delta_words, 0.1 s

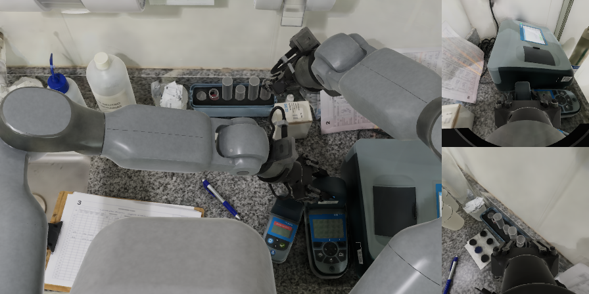R 106 1057 619, -35 87 35, 71 0 70, 24. L 231 1084 378, 71 71 0, 0 -1 -100, 41. Camera 1183, 0 92 40, 100 0 0

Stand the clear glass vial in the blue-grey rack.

R right 1 down 5 tipaway 0 close 10 L away 1 tipaway 0 close 9
